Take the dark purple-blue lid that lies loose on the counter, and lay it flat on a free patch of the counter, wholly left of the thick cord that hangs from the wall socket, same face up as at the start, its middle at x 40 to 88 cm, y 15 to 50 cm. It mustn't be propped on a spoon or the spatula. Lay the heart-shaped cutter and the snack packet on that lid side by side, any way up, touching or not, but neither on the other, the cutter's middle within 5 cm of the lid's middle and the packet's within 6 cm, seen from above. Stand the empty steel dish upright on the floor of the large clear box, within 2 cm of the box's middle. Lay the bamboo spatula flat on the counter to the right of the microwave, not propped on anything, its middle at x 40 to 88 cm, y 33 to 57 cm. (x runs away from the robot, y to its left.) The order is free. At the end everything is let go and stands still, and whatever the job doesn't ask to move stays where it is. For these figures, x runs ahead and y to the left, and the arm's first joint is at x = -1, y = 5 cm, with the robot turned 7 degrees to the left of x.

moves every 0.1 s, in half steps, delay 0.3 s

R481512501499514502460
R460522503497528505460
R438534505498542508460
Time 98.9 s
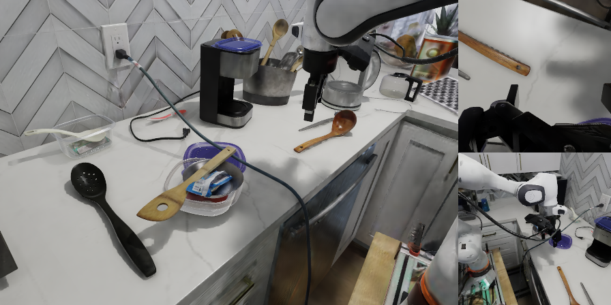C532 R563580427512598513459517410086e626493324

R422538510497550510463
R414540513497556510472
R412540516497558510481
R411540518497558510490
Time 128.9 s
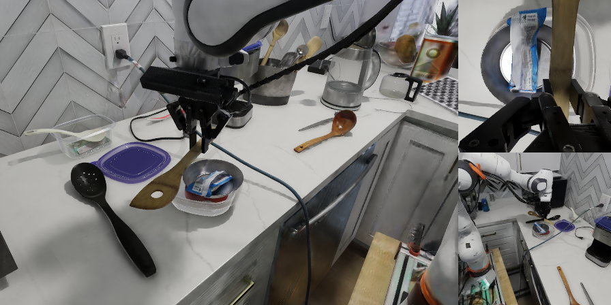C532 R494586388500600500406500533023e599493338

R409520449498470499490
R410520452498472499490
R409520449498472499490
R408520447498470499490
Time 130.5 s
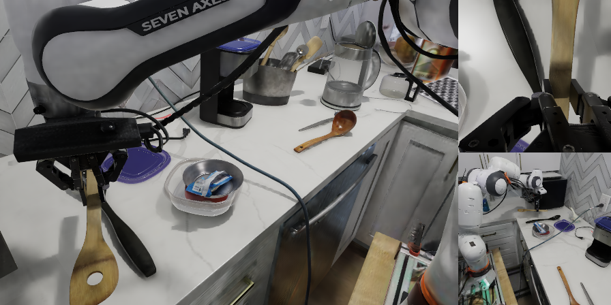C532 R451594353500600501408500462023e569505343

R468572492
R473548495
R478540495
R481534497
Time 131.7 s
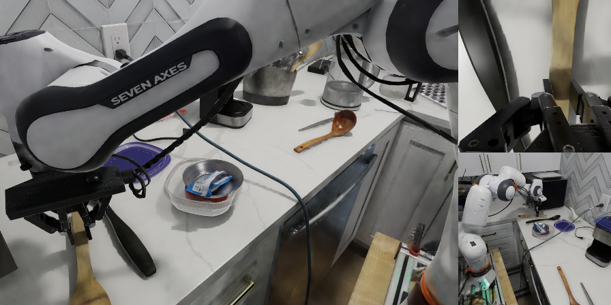C532 R445613349502600500411502455023e559513345

R493518496
R493516496
R493514496
R493514496
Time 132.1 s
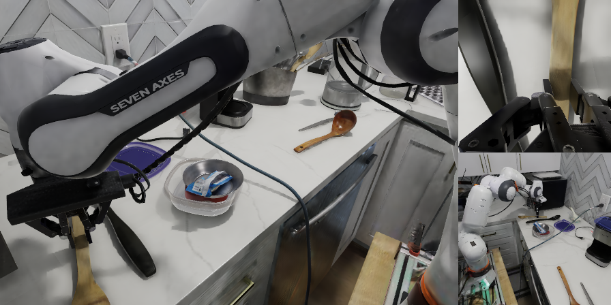C532 R444615349502600500411502455023e558514346

R495514497
R498510499
R500506500
hold
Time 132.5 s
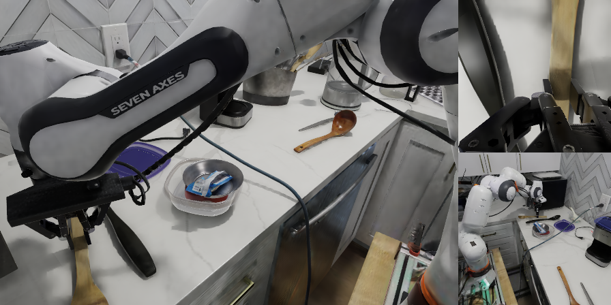C532 R444616349501600499411501454023e558514346

hold
R500498500500502500514
R500498500500502500514
R500498500500502500514
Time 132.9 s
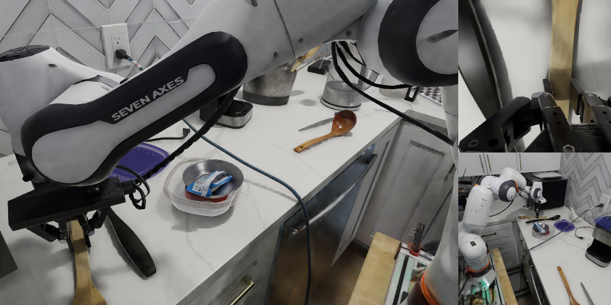C532 R444617349500600499411500454023e558514346

R500498500500500500508
hold
hold
hold
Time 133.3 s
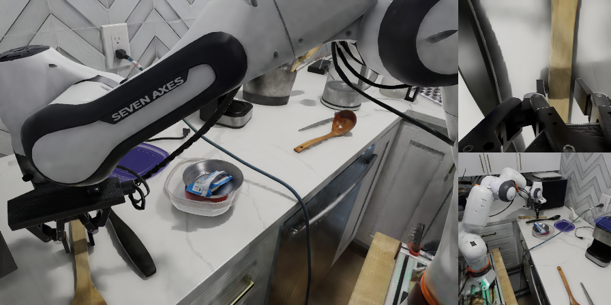C532 R444617349500600499411500455037e558514346

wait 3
R500472500
R500448500
R504422502
R512406502
R527402505
R538406509
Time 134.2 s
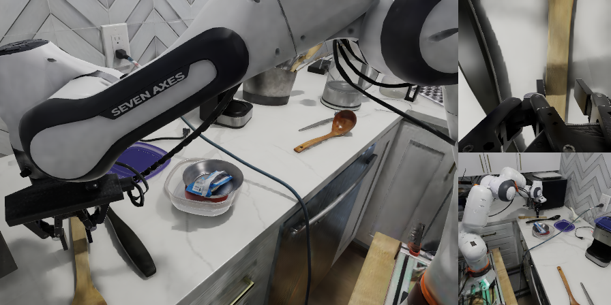C532 R443614349499600500411499455036e559513345

R554420518496514495517
R569434528495528497517
R583456535495536497515
R597472536495540497506
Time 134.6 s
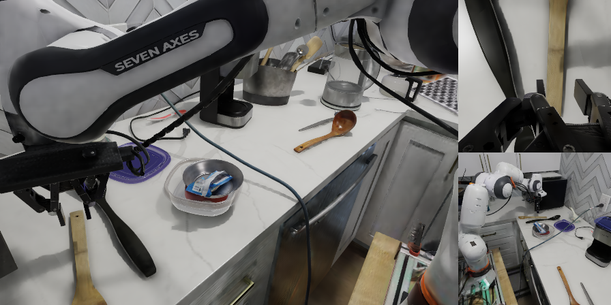C532 R445600351499600502410500456038e563509344

R606484536495540497500
R608488535495540497500
R606490534494540499500
R602492534496540500500
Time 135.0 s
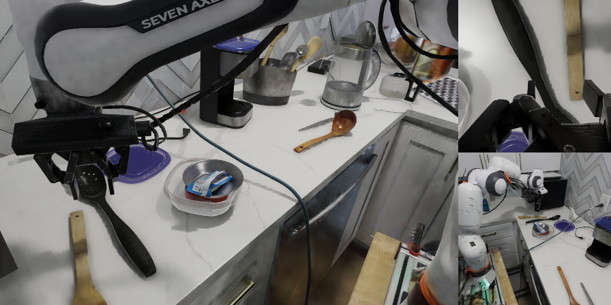C532 R454592357499600502404500472054e572503343

R602492534496540503500
R598492532496538503500
R597492531496538503500
R597492531496538503500
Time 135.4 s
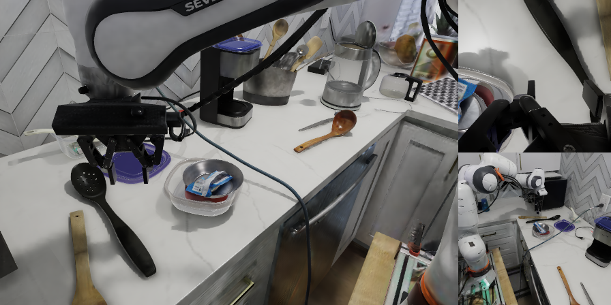C532 R467590365501600501400501491054e582498341

R594492532496538503500
R592492531496538503500
R587494528496536503500
R576494523495532504500
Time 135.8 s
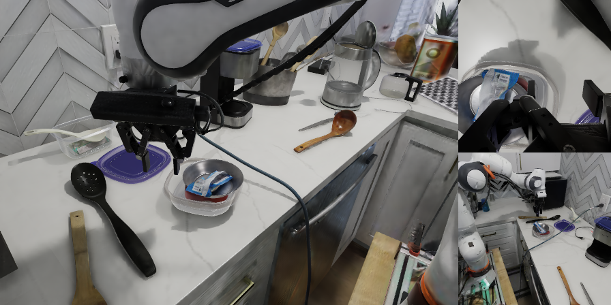C532 R481588372502600501401501510054e592494339

R564496516497528505500
R542498507497520505500
R535500503496516503500
R529500502496514503500
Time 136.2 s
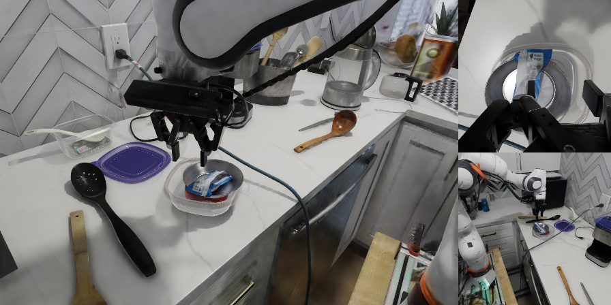C532 R493587378502600501404501527054e600492336

R525500504496514503500
R523500503496512503500
R521500502496510503500
R520500501496510503500
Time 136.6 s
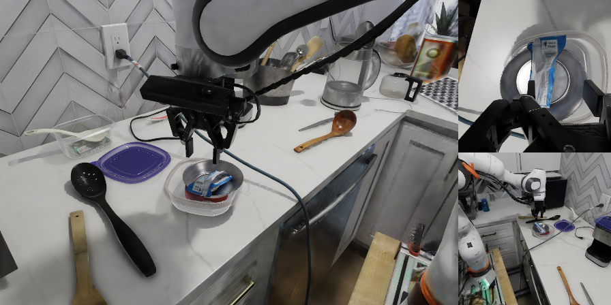C532 R498586380501600501406501535054e605492334

R518500500496510503500
R518500500496510503500
R513500498496508503500
R507500495496506503500
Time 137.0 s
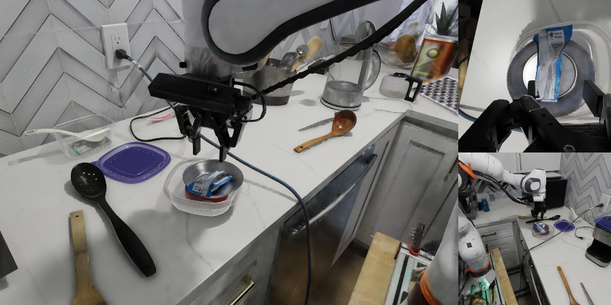C532 R501586382501600501408500539054e607491333

R503500495496504503500
R501502494
R499502493
R499502493
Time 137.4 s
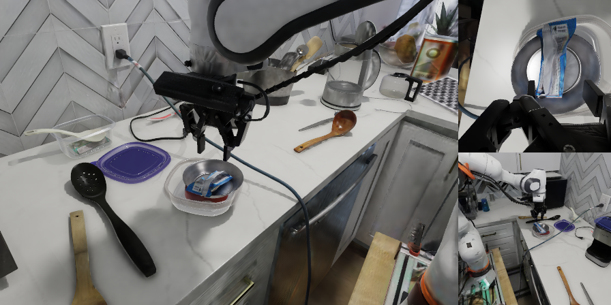C532 R503586383501600502409500542054e608491332

R500502496
hold
hold
hold
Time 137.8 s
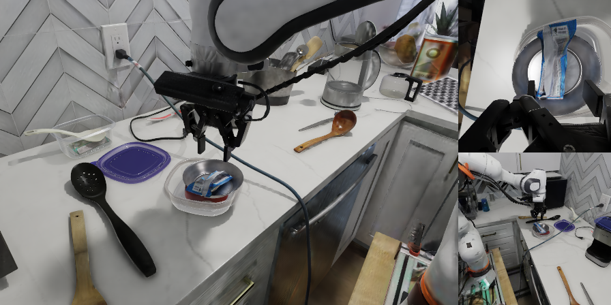C532 R503586382500600500410500543054e609491332

hold
hold
hold
hold
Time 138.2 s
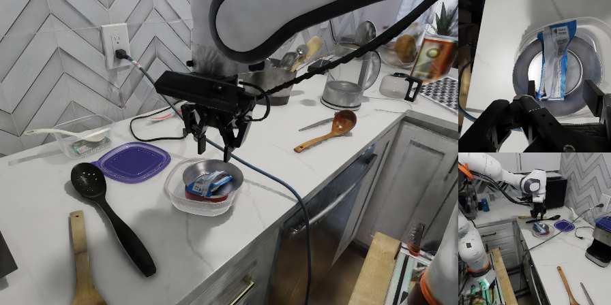C532 R503586382500600500410500543054e609491332

hold
R499516502
R499532502
R499548502
R499560502
R496560503
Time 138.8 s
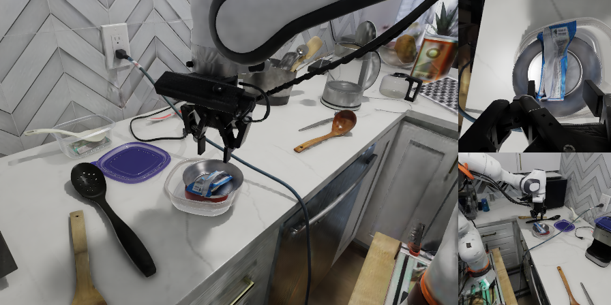C532 R503586382500600500410500543054e609491332

R495556502
R494546503
R494532503
R494526503
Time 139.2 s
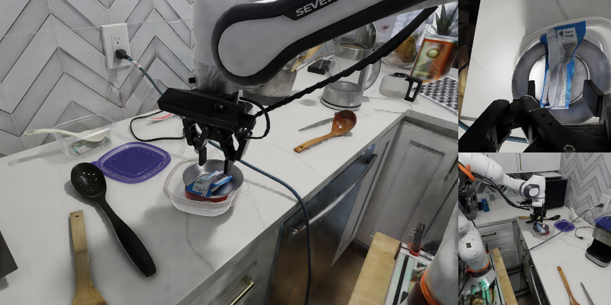C532 R504594382499600500410499543054e608491332

R494522503
R495524502
R495524502
R494526503
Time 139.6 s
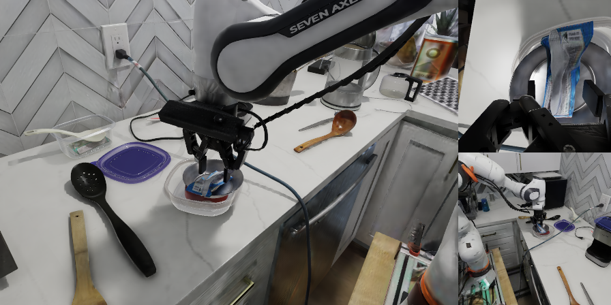C532 R504599382499600500410499543054e606492333

R494524503
R494520503
R494514503
R494510503
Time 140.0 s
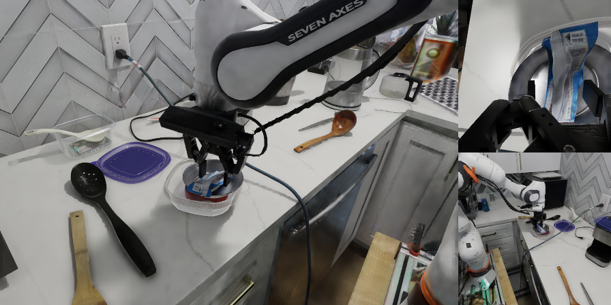C532 R504601382499600500410499543054e605492334

R494506503
R495506502
R495506502
R494504503
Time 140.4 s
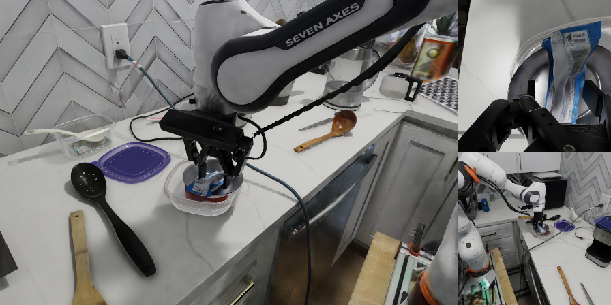C532 R504602382499600500410499543054e604492334

R494502503
R495498504
R496496503
R498496504
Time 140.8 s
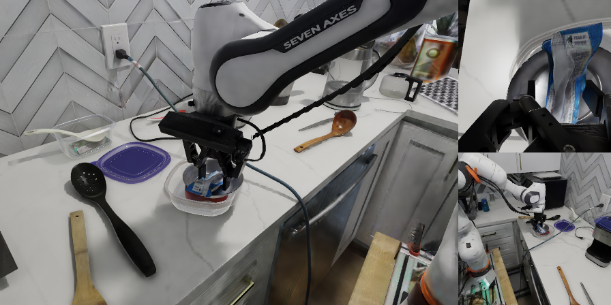C532 R504604382500600500410500543054e604492335

hold
hold
hold
hold
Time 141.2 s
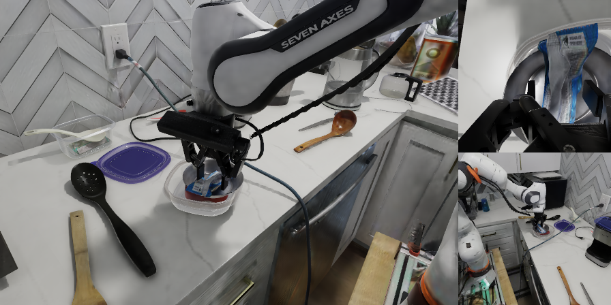C532 R503603382499600500410500543054e603492335

hold
hold
hold
hold
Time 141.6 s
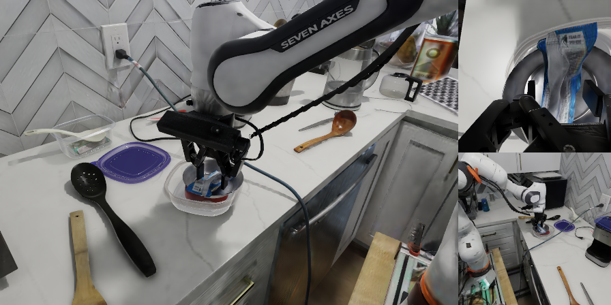C532 R503603382500600500410500543054e603492335

R503500499498500499460
R501498498498500499460
R500498500500500500460
R500498500500500500460
R500500500500500500464
R500500500500500500465
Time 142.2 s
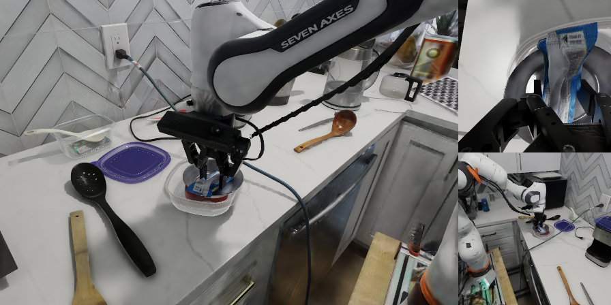C532 R503603382500600500410500543039e603492335

R500478500500500500466
R500458500500500500467
R500420500
R503390499
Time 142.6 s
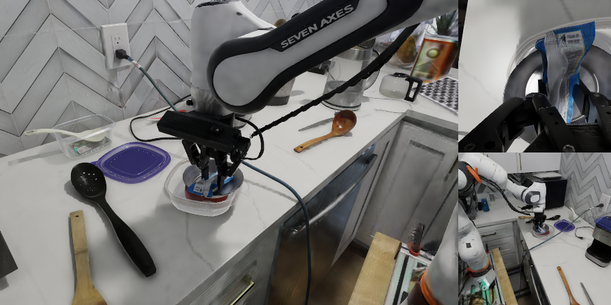C532 R503603382500600500410500543033e603492335

R503408499
R505440498
R507474499
R507496499
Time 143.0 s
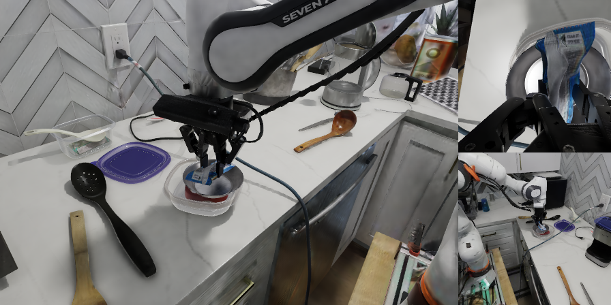C532 R502593382501600500409501542032e605492334

R507502499
R505502498
R505500498
R504500497
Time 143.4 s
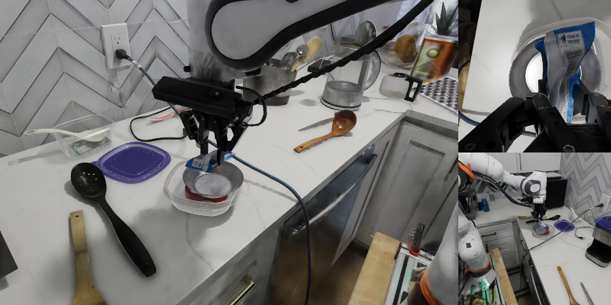C532 R503588382501600500409500542032e607491333

R504500497
R504500497
R502500496
R502498496
R500498496
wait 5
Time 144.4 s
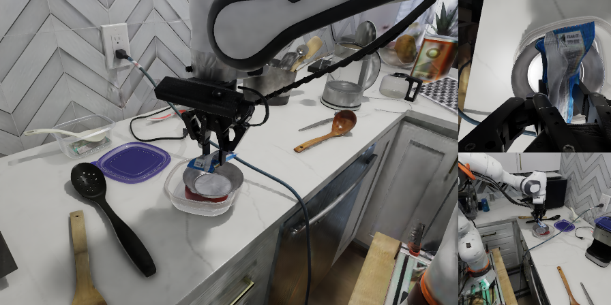C532 R503588382501600500410501543032e608491332

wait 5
R478504516504502500490
R460506528506502501490
R438510544512504499490
R421512558514504496490
R411514564516506495490
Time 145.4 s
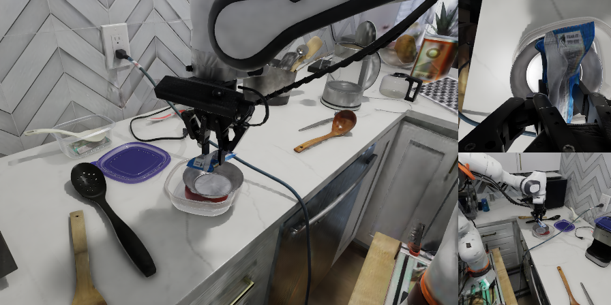C532 R502588383499600500410499543032e607492333

R405516567514508496490
R401516570514508496490
R406516570514510496490
R405516572514510496490
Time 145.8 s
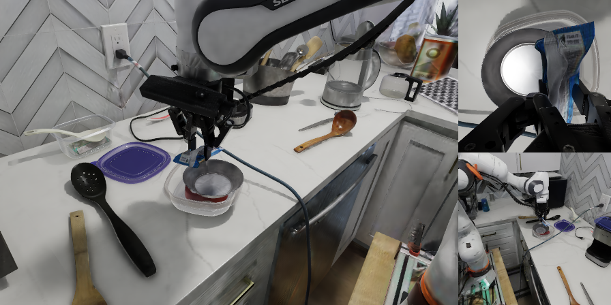C532 R494589388498600506409496542032e601492336

R403516571514510496490
R405514567513508498490
R403514566513508498490
R403516566514508496490
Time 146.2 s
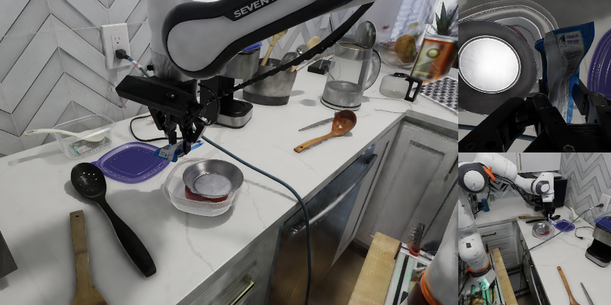C532 R483591397498599511410494543032e590495343

R406516565514510496490
R406518565514510496490
R408518566514510496490
R412516567514510494490
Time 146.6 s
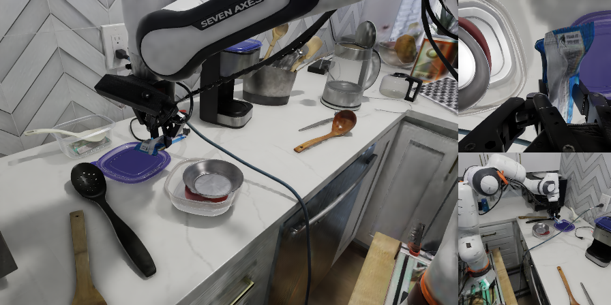C532 R471593405497599516410491543032e580500349

R414518567514510494490
R414522567516512495490
R418536565514512494490
R422548561514512494490
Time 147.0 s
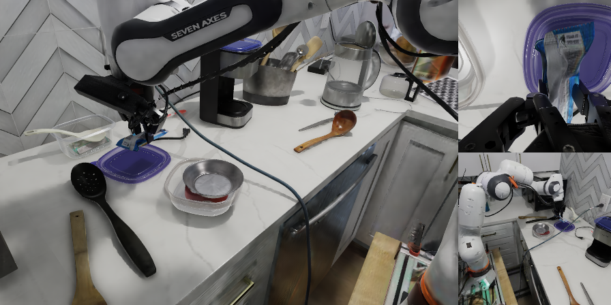C532 R459595413497598521411488544032e569508355

R431560552512510495490
R445562543509510496490
R458556536507508495490
R472536528507508495490
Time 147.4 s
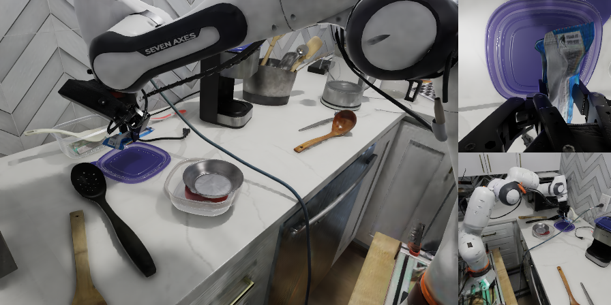C532 R448599420498597525412486545032e560517359

R478528524506508497490
R485524519506508497490
R489522517507508495490
R490522515507508495490
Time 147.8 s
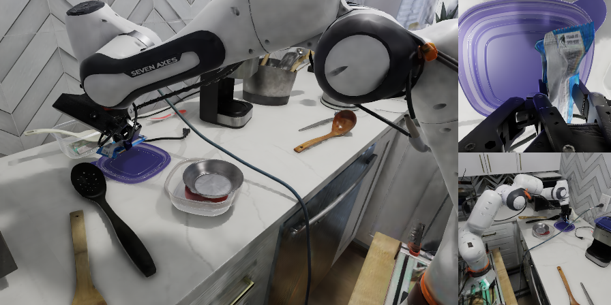C532 R442608424498597526412486545032e553525362

R490522515507506495490
R492522514506506497490
R492522514506508497490
R493522517506508497490
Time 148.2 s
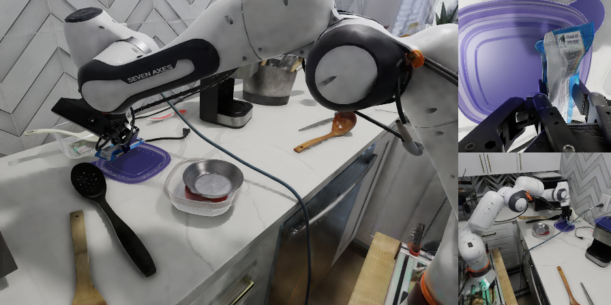C532 R440611425498597526412486545032e551528362

R492516514506508497490
R495512513508506498490
R496508512508506498490
R496504512508506498490
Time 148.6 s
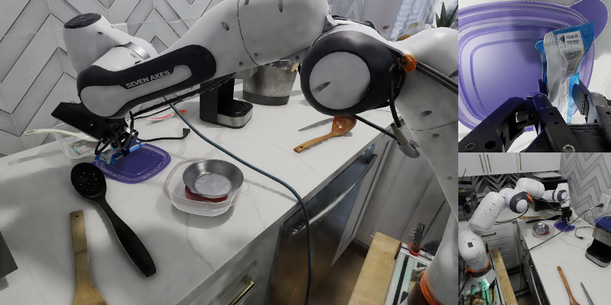C532 R440613425499597526412487545032e550530363

R496504512508506498490
R496504512508506498490
R497504510505506498490
R499504506504504497490
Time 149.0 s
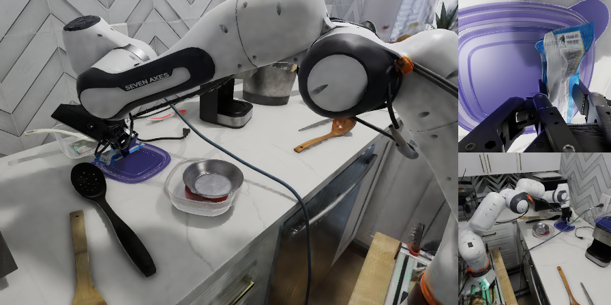C532 R440614425499597526412487545032e550531363

R501502503
hold
hold
hold
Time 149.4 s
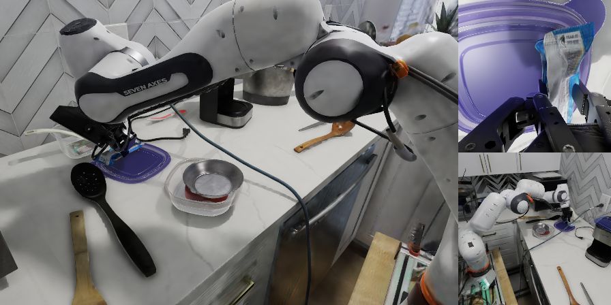C532 R439615427500596529413486547032e549532363

hold
R503500499498500499515
R503500499498500499515
R501500498500500500515
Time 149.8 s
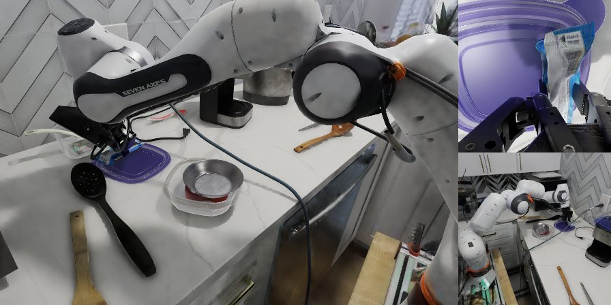C532 R439615427501596529413486547032e548533363

R500500500499500502510
hold
hold
hold
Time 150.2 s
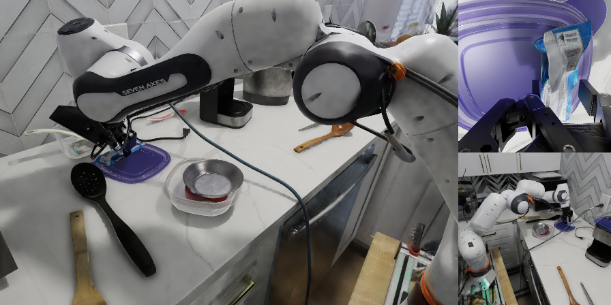C532 R439614427501596529413486548046e548533363

R499478493
R499456486
R500430479498492504500
R504412475494486506500
R526416468491472509478
R551432464487462511478
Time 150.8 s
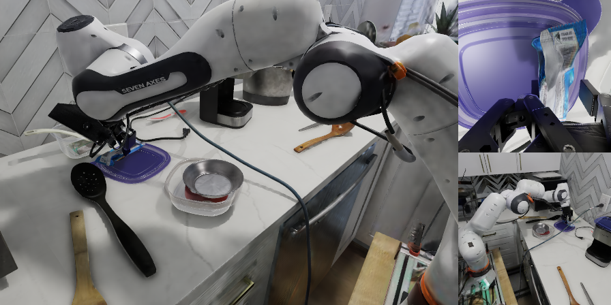C532 R438612427500595530413485547047e549532362

R579454458486460513480
R603470455487462511490
R616480449488464510500
R622484441491468509500
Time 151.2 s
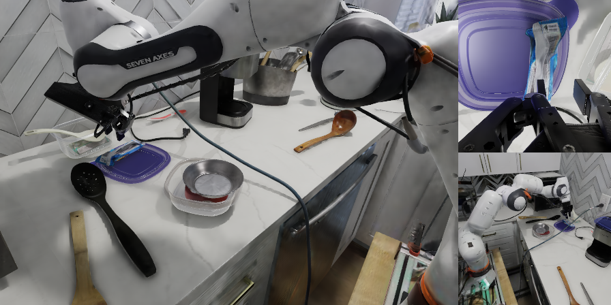C532 R439599425490596527409480536026e556522361

R624486437491470509500
R623488439494474508500
R622490441494474508500
R622490445494472511500
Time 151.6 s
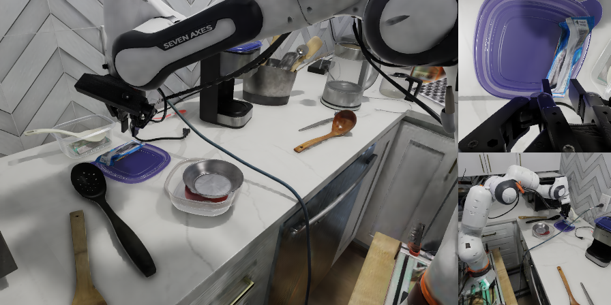C532 R450597422482596521406477526025e568510359

R617490447494472511500
R618490449496470512500
R617490451496470512500
R614490452498470512500
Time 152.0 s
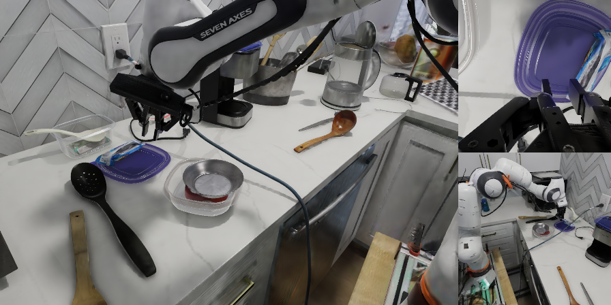C532 R466595416476596513405474515025e582500352

R613488454498470512500
R614488457499470515500
R610488459499470515500
R611488462500470513500
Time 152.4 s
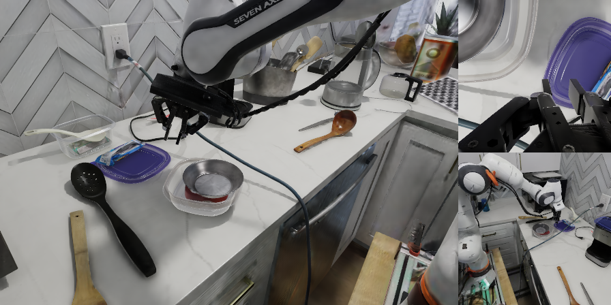C532 R478594411470595507405470505025e592495345

R612488460500470513500
R609490458498470512500
R609488454497470514500
R605488452495470513500
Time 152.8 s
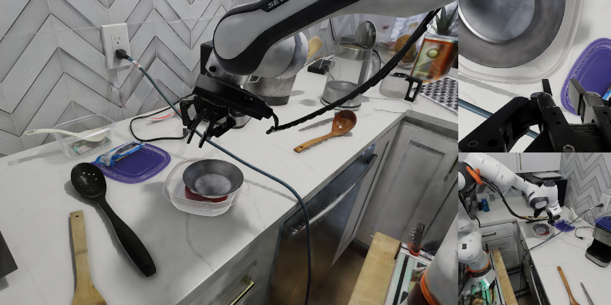C532 R492593407463593500407464493025e603492337

R599488451495470513500
R575490458499476511500
R561490462499480511500
R551492464499482511500
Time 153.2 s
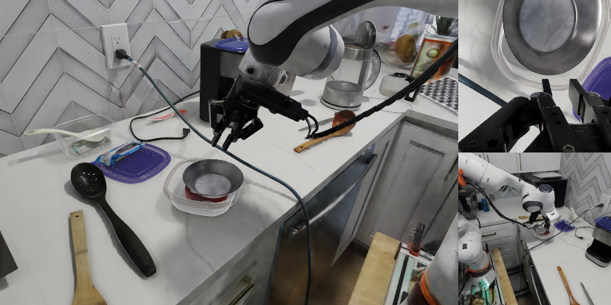C532 R507592403459591492411458482025e613491331

R546494468497482510500
R542496473498484508500
R537496477498486508500
R530496478499488506500
